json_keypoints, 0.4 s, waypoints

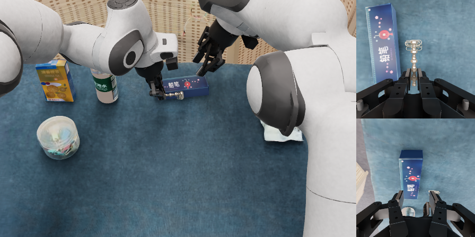R 688 -41 125, -11 46 -88, -97 -23 0, 45. L 619 66 77, 3 -22 -98, -99 -11 -1, 11. Camera -117 -26 961, 59 3 -81, 6 -100 0
{"right": {"points": [700.9, -95.7, 230.8, 719.6, -33.4, 124.8, 656.1, -48.2, 124.9]}, "left": {"points": [614.8, 91.9, 194.1, 603.7, 64.2, 76.9, 634.3, 67.6, 77.2]}}

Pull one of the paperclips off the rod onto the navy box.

{"right": {"points": [710.1, -64.6, 189.7, 727.7, 1.5, 85.9, 664.4, -13.3, 86.1]}, "left": {"points": [670.2, 104.1, 194.6, 667.3, 71.7, 78.6, 687.0, 76.4, 78.6]}}
